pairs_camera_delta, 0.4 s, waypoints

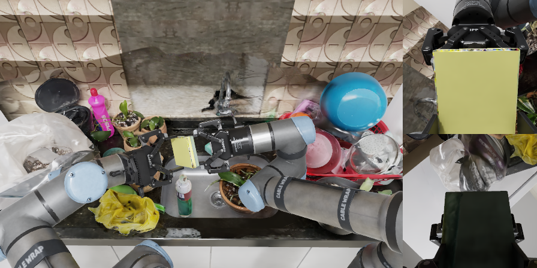R -34 46 748, -98 19 11, 20 98 8, 73. L -61 50 778, 83 -21 52, 19 98 9, 87. Camera 957, 0 -70 -72

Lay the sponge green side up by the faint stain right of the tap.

R: position x=+0 y=+0 z=+0 grip=-40 | L: position x=-10 y=+2 z=-6 grip=+1
